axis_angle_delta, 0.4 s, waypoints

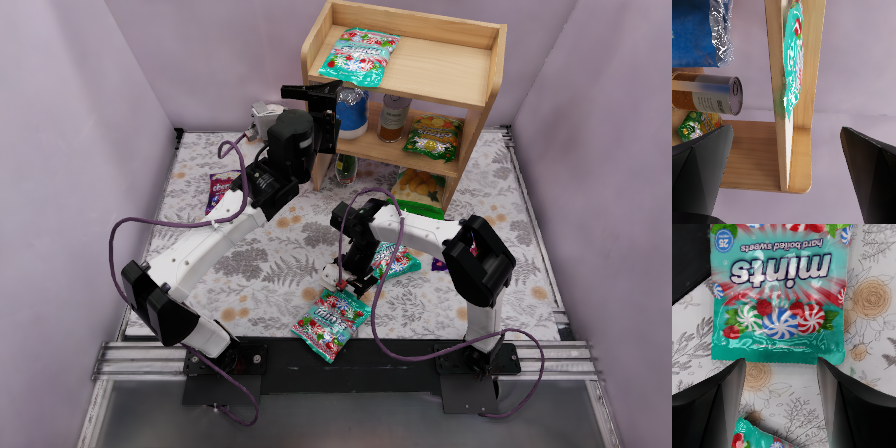R 157 4 65, -53 37 -77, 59 81 -1, 57. L 401 33 441, 98 -16 -8, 7 -4 100, 89. Camera -177 21 951, 51 1 -86, 0 -100 -2

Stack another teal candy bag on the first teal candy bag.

right position: 0.0 0.0 0.0; rotation: -0.15 0.04 0.99 0.1; gripper: 5.6
left position: -7.8 0.6 -2.8; rotation: 0.94 -0.18 -0.29 21.9; gripper: 9.0
